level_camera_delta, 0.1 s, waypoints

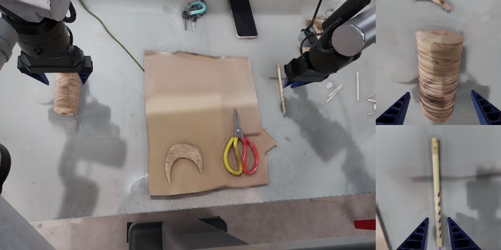R 451 654 310, 1 100 5, 100 -1 3, 25. L -179 630 258, 0 100 -6, 99 1 11, 80. Camera 700, 19 95 24, 98 -20 0

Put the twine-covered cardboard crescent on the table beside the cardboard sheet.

R489477489500499500501 L524476490500492500501
